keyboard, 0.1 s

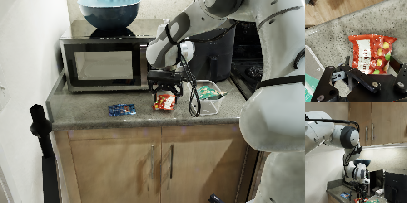R 57 627 1045, 0 100 -2, -97 1 26, 88. Camera 651, 0 51 86, 100 0 0

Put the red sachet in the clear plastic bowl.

> f2 x4
